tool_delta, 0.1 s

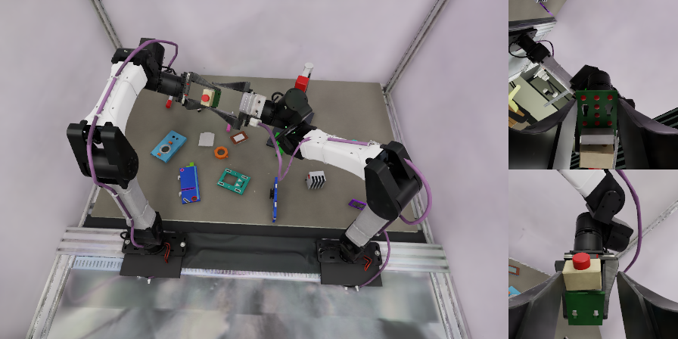R -92 492 482, -95 -30 8, 27 -68 68, 56. L -106 547 533, 91 42 5, 27 -67 69, 44. Camera 869, 1 87 49, 100 -2 0

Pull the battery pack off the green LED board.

R492496507501499501499 L500500500500500500487
